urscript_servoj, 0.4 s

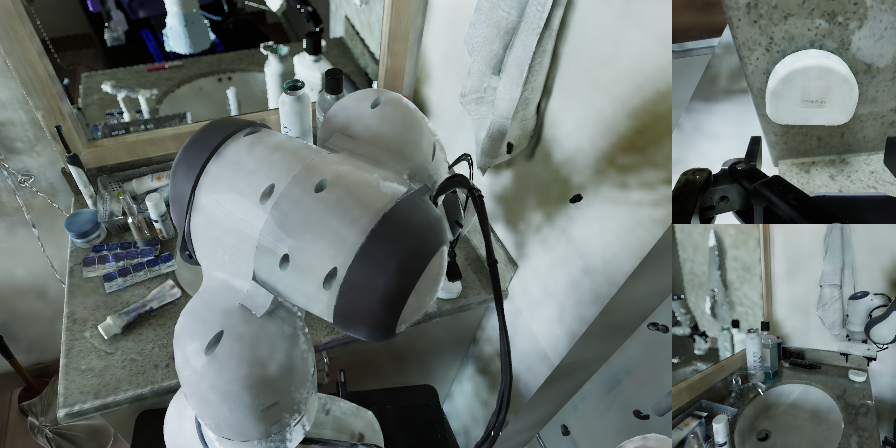R joints -18 -3 -23 -147 -47 152 87, 360 -344 75, 0 -40 -92, 100 2 -1, 87. Camera -196 -47 853, 66 -8 -75, -11 -99 1
servoj([-0.3091, -0.0601, -0.4003, -2.5616, -0.8157, 2.6587, 1.5163])
rq_move(2)

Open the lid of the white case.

servoj([-0.3222, -0.0451, -0.4061, -2.5577, -0.8632, 2.6677, 1.5707])
rq_move(1)
